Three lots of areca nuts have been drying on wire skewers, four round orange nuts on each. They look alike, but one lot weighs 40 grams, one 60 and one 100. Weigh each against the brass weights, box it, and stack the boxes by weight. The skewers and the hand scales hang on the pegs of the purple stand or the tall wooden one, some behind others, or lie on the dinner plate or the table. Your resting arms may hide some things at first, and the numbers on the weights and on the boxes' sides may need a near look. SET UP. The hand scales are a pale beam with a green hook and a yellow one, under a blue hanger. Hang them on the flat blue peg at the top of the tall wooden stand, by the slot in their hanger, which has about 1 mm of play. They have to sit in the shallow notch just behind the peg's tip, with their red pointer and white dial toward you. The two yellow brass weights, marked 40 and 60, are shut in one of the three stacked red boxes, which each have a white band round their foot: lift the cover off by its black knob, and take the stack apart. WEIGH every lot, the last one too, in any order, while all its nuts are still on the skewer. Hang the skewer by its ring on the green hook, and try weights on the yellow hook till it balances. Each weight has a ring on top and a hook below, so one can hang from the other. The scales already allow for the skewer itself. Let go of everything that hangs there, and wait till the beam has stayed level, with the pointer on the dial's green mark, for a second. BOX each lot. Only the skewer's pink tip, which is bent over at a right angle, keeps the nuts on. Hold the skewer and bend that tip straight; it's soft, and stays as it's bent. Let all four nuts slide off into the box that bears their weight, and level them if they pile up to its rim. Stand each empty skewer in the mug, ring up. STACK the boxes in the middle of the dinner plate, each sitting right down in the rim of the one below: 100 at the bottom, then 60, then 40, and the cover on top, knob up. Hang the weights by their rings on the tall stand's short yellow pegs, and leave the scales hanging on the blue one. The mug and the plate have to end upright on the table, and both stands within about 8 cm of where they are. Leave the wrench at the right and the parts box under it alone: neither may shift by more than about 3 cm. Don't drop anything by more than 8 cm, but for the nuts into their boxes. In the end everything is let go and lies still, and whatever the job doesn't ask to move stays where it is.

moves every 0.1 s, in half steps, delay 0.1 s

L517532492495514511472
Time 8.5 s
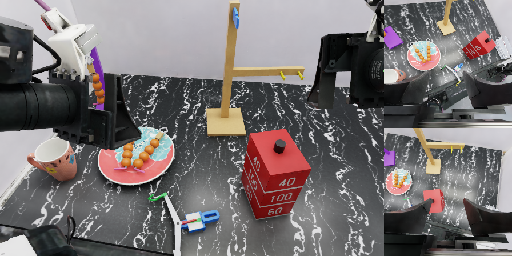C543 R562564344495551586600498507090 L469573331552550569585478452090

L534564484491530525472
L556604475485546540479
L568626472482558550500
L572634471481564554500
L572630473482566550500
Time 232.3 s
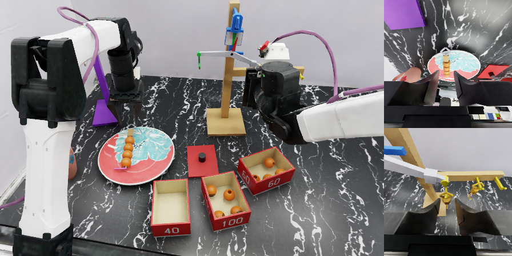C543 R543599401502514599600496499042 L453620388495600503600505509041

hold
hold
hold
R500498500502500500460
R500498500502500500460
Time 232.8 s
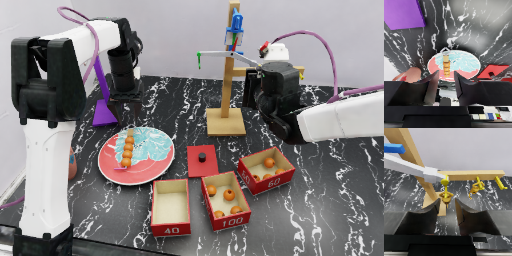C543 R543600401501514599600496499025 L453620388495600503600505509041

R500498500502500500471
R500498500502500500482
R500498500502500500482
R500498500502500500482
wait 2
R500490500
R502480500
R500474498
R497468494
R495462491
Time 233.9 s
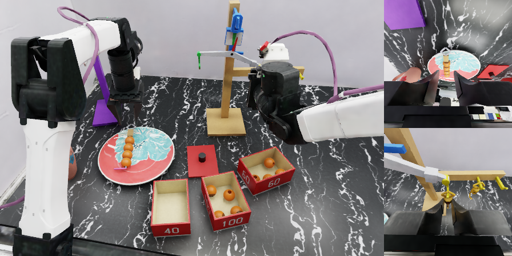C543 R543600401501514599600496499020 L453620388495600503600505509041

R495456489
R494452481
R495446475
R497448459
R499456445
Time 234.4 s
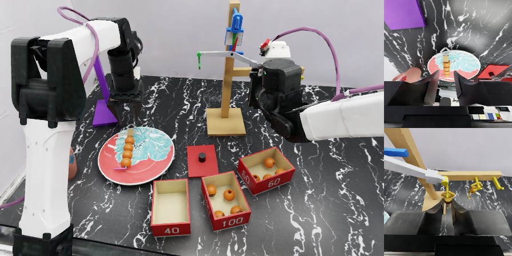C543 R543596400501514599600496499020 L453620388495600503600505509041

R498472449
R499490462
R500496480
R504502484
R504502484
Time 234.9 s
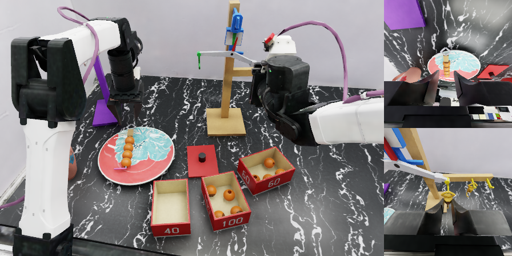C543 R542592395501512599600497500020 L453620388495600503600505509041

R502502484
R502502486
R499496490
R500494496
R502496498
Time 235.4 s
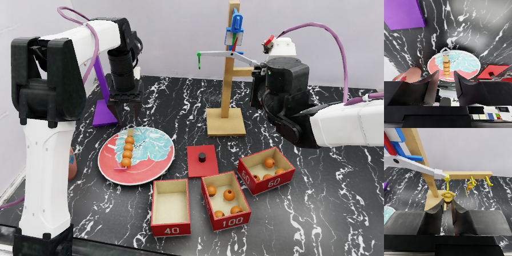C543 R543592393502513599600496499020 L453620388495600503600505509041

hold
hold
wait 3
R508502487486498500490
R517504474472500499490
R541506461452498498490
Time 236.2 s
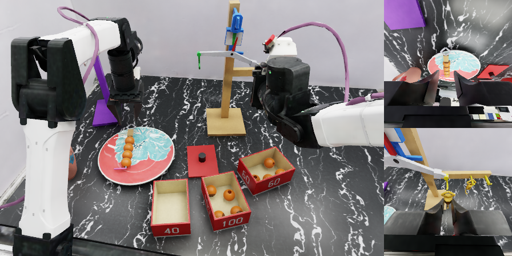C543 R544594390502521598600495499020 L453620388495600503600505509041

R560504455439496501490
R592506475439496503490
R615522486441496501490
R617540496448492500490
R610550504454490500490
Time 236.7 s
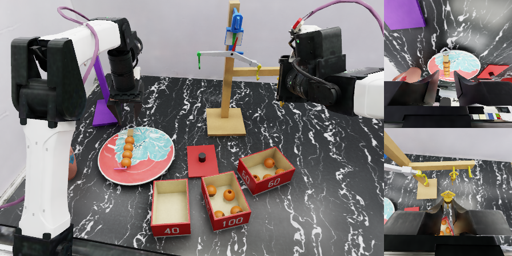C543 R565593387506548588600496495020 L453620388495600503600505509041

R579540516464486502490
R553532529472484501490
R519526541482484500490
R500518546488484501490
R491510537494488501490
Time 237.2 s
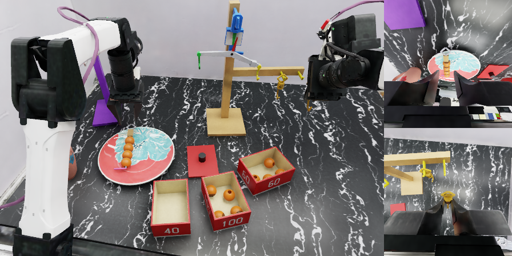C543 R576598391504559581600496498020 L453620388495600503600505509041

R495504528496490500490
R498502518498492500490
R500500516498494500490
R500498516
R502498518
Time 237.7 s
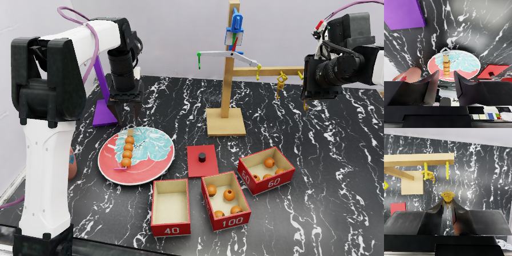C543 R575598393502560580600497500020 L453620388495600503600505509041

R502502514
R501506508
R500506502
hold
hold
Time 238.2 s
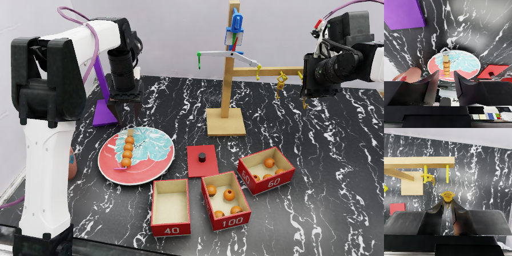C543 R575599394500561579600497502020 L453620388495600503600505509041

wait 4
R501500506
R501500512
R500500518
R502504518
R502506518
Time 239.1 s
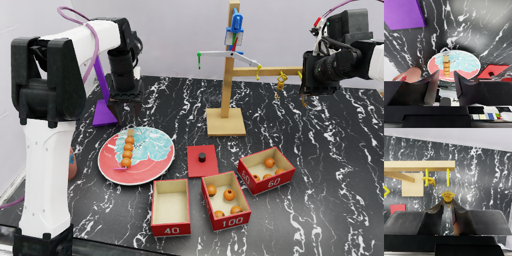C543 R575598397500560580600497502020 L453620388495600503600505509041

R502506516
R503504512
R503504504
R504504500
R502502498
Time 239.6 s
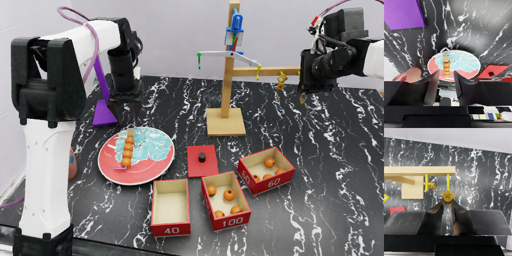C543 R575599399500560580600497502020 L453620388495600503600505509041

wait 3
R501502504502500500490
R501500510
R500500514
R500500518
R500502518506500501490
R500502518508500499490
R502504518510500499490
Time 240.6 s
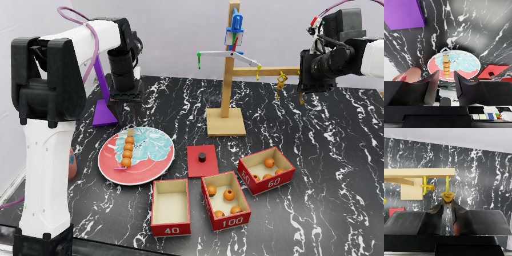C543 R575599401501560580600497502020 L453620388495600503600505509041

R502506520512500499490
R500510520520500500490
R500516518528500499490
R498514520536498498490
R495496522544498499490
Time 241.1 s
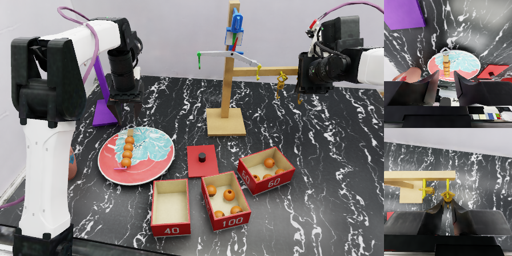C543 R575603405500551586600497502020 L453620388495600503600505509041

R496486520548498500490
R496488516546500500490
R496490516546500500490
R496490514546500500490
R497490510536500498490
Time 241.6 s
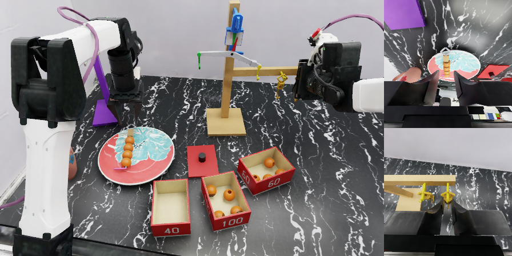C543 R575602408498530595600497503020 L453620388495600503600505509041

R495490507526502499490
R496490503516502498490
R496492500510502499490
R499500496506502499490
R499504494
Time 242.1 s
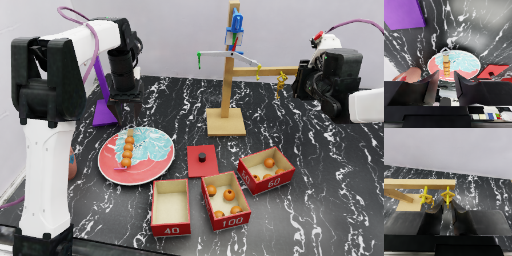C543 R575601409498521598600497502020 L453620388495600503600505509041

R499504494
R499502496
hold
R498496500
R496498500
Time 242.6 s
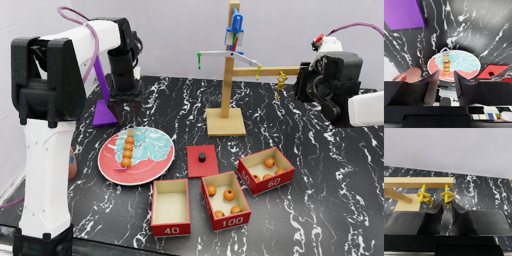C543 R576601409500520598600496501020 L453620388495600503600505509041

hold
hold
hold
hold
hold
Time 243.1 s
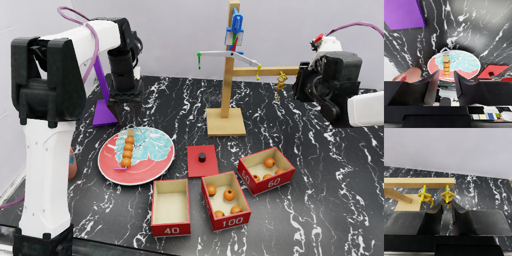C543 R575601409500520598600496501020 L453619388495600503600505509041

hold
R500500498500500500524
R500500498500500500524
R500500498500500500522
hold
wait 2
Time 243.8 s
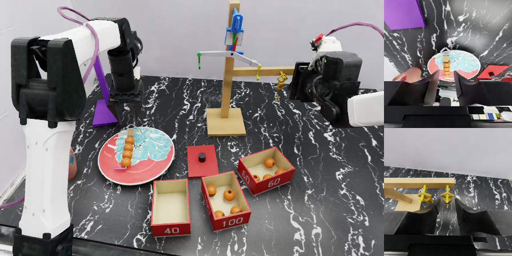C543 R575601409500520598600496501043 L453619388495600503600505509041

hold
R499492472
R499486443
R470482430504500499500
R444468435512500499500
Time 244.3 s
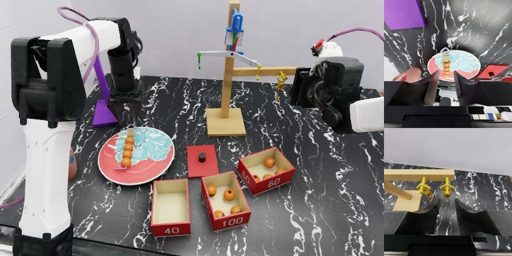C543 R575603402500522597600496501043 L453619388495600503600505509041

R426470465518500500500
R426486483516500500500
R464494500512506499500
R493498505506508501500
R511506507502508500500
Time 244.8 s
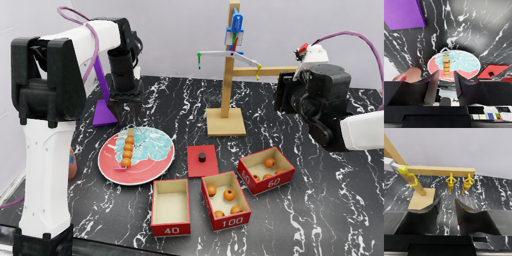C543 R560597396496512599600495505043 L453619388495600503600505509041

R513514506498506500500
R511516505
R511518505
R509518505
R508516503
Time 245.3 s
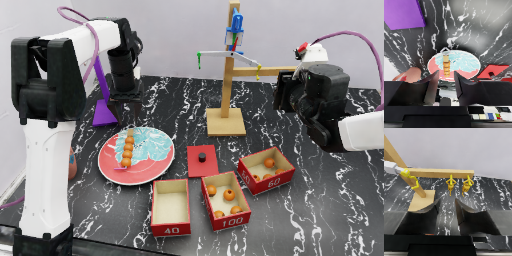C543 R561599397498513599600494503043 L453619388495600503600505509041

R508506503
R504500500
hold
hold
hold
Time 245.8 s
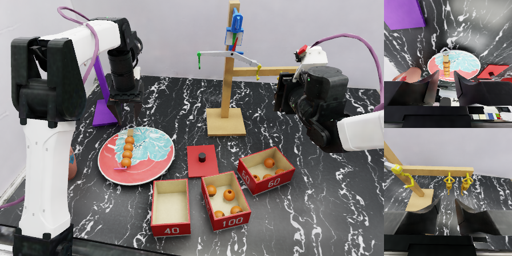C543 R562600397499514599600494502043 L453619388495600503600505509041

hold
R505500521500504502500
R513504542502508502500
R513504556502508502500
R511496562503506504500
R503482555505502505500
R500476552508500503500
R495478538506500503500
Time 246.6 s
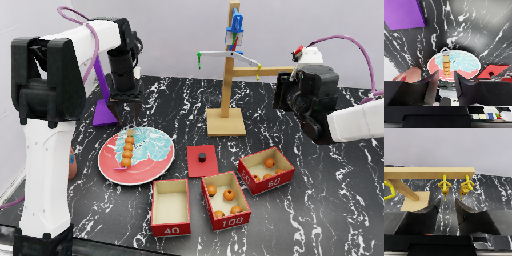C543 R564603407503514599600495498043 L453619388495600503600505509041

R495484526
R492486513
R495482511
R495482511
R493482511
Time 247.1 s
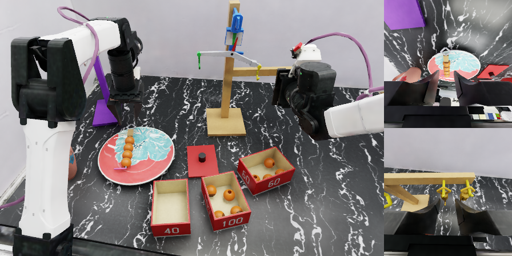C543 R564603408503514599600495498043 L453619388495600503600505509041

R495486509
R496496503
R496506500
R498508498
R498506500
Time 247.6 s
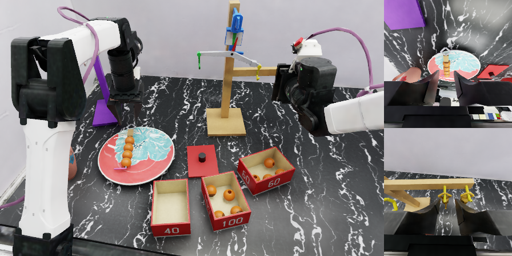C543 R564601409503512599600496498043 L453619388495600503600505509041

hold
hold
hold
hold
hold
R498498500500498500460
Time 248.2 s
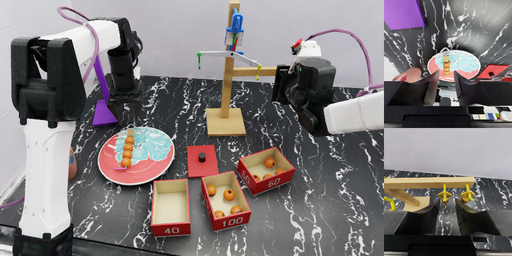C543 R564602409503513599600495498037 L453619388495600503600505509041

R498498500500498500460
R498498500500498500471
R504500499500502500485
R504500499500502500485
R504500499500502500485
